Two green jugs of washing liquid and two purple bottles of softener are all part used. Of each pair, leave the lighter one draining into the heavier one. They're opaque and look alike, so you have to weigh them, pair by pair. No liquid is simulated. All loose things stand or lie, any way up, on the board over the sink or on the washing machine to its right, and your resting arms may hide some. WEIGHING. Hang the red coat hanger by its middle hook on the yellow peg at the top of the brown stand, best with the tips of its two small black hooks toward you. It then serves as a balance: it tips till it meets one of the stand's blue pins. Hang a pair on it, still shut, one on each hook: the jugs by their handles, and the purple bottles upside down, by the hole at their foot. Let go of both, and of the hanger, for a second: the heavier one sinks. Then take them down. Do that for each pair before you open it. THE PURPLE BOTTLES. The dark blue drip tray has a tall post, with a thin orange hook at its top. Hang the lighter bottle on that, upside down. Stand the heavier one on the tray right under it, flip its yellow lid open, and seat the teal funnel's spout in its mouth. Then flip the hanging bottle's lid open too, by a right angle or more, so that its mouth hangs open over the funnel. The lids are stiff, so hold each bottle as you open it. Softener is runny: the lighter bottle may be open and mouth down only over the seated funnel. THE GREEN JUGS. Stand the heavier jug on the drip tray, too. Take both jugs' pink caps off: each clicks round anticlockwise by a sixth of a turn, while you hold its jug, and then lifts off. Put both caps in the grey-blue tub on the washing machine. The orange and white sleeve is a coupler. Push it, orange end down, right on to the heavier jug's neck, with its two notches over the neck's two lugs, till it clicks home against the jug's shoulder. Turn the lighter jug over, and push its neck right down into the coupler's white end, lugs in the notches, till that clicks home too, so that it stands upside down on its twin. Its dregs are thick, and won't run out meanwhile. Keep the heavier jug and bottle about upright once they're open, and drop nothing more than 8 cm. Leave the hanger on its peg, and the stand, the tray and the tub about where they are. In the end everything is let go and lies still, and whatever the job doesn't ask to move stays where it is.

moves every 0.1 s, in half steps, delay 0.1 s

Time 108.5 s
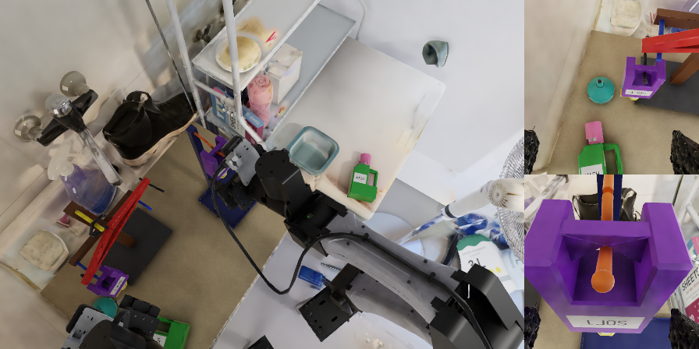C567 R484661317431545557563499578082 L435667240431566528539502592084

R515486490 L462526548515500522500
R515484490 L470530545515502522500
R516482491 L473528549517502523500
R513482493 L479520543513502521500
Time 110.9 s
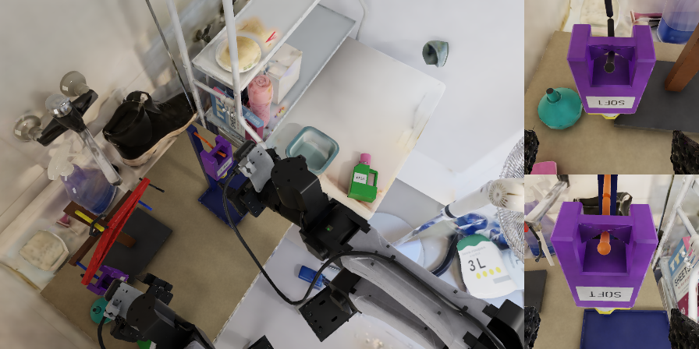C567 R489657313431543558564498577082 L430696255424553538545501589084

L488482514505502507500
L491486511503502506500
L497494505
hold
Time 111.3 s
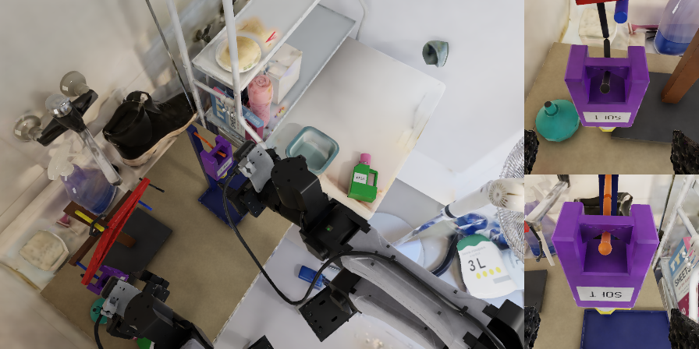C567 R489657313431543558564498577082 L428694256423550539546500589084

hold
hold
hold
L491498511502508501500
L480496523504516505500
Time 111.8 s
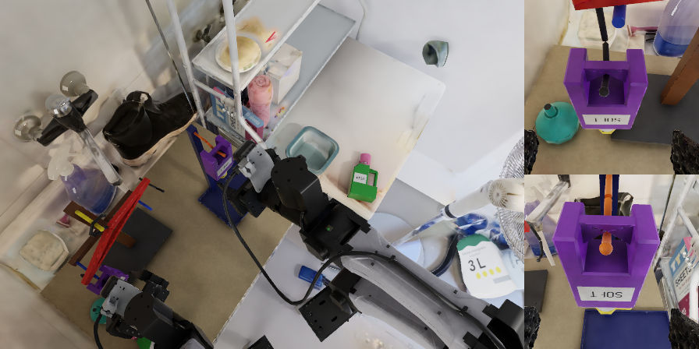C567 R489657313431543558564498577082 L428694257423550540547501588084

L471506519501514503500
L466510511499510502500
L478504506501506503500
L488498505
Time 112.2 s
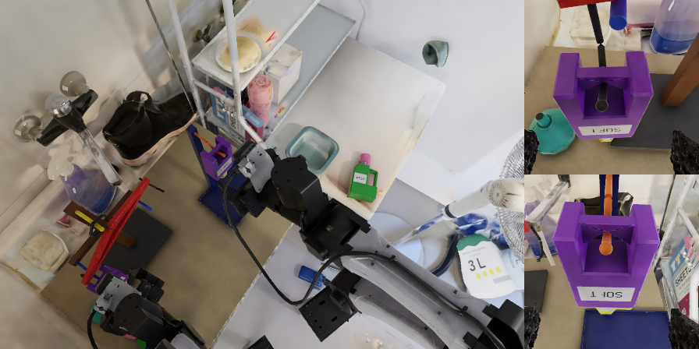C567 R489657313431543558564498577082 L424697258425551543550501586084

L492484510505504507500
L490476510509502509500
L478496515504502505500
L467520518500500500500
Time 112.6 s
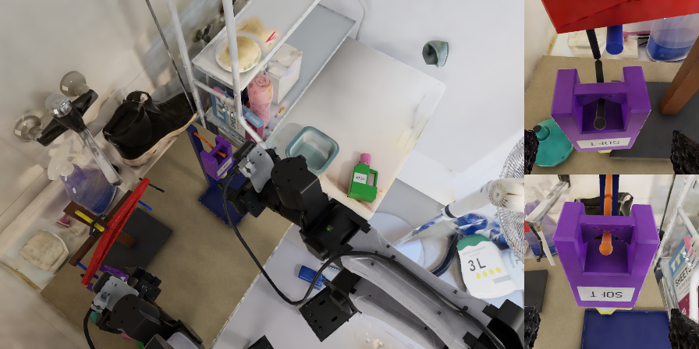C567 R489657313431543558564498577082 L423695259425548545552501585084

L465534517
L468530512497498496500
L480512507
L487498502
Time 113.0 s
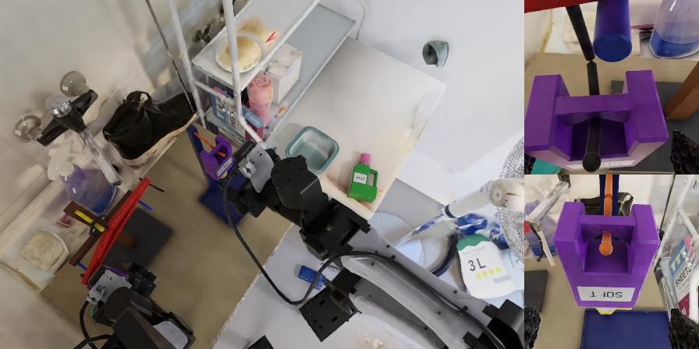C567 R489657313431543558564498577082 L418700263426550544552501585084

L496500498
L500504496
L500504496
L498504495
L500504496500500500460
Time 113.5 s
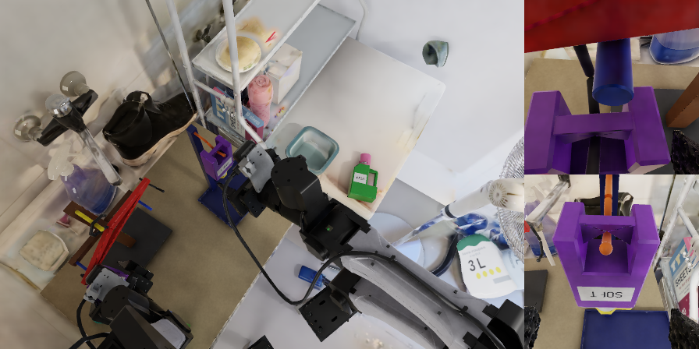C567 R489657313431543558564498577082 L417700263425550545552501586084

L500504496500500500460
L501504498500500500460
L503504499499500497460
L504504497499500497460
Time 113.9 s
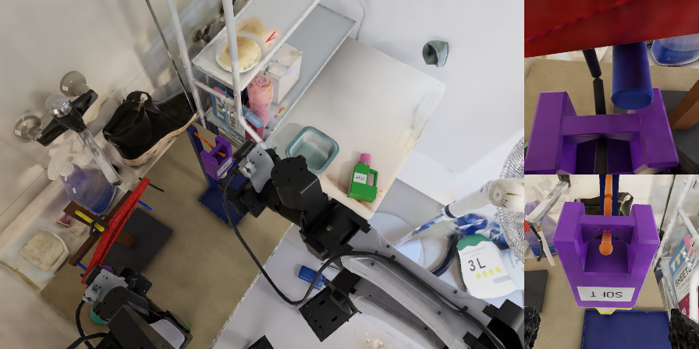C567 R489657313431543558564498577082 L417700263425549545552501586057

L504504497499500497460
L514510508495510497490
L523516517491520495490
L518514508491534495490
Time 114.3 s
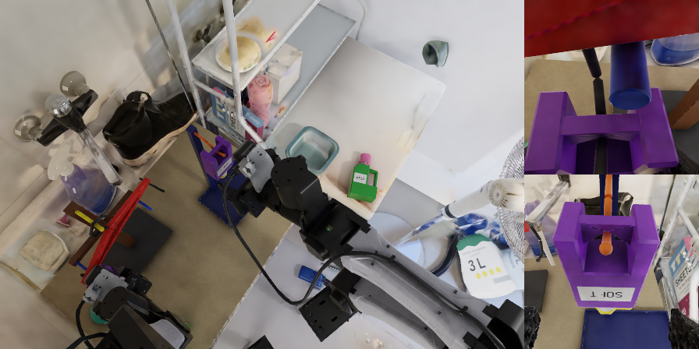C567 R489657313431543558564498577082 L417700263426549546553502585057

L513512498492542493490
L506510489493548492490
L509506491494550490490
L499500486496542491490
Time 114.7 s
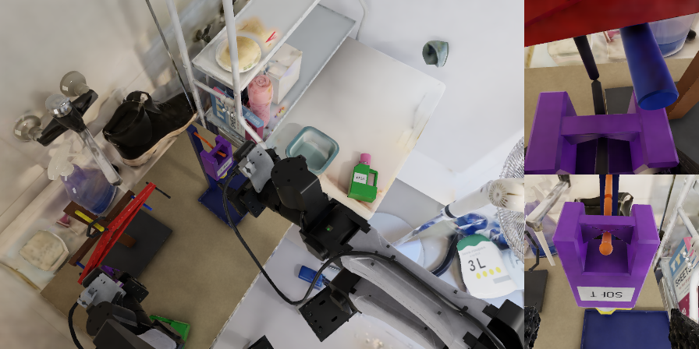C567 R489657313431543558564498577082 L415699262436549559569501573057

L495496481496532491490
L495498481498522492490
L498488487497514494490
L500476491496508495490
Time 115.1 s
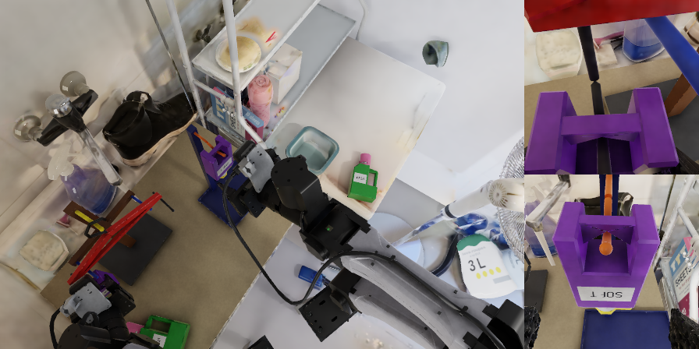C567 R489657313431543558564498577082 L412697260444548568578501563057

L504476489496504495490
L506476489
L508478493
L509480496501502503490
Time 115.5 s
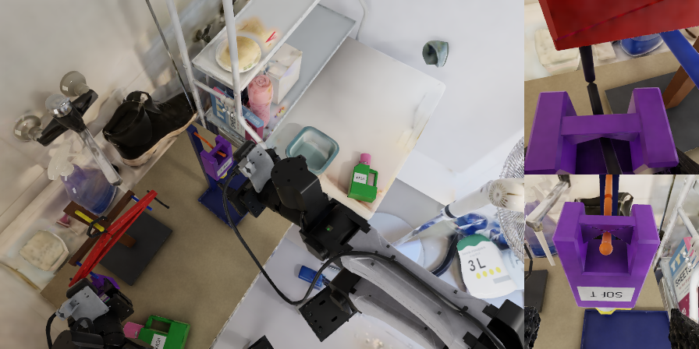C567 R489657313431543558564498577082 L413695257446551567578500563057

L506480497
L505482498
L507486499
L508486502
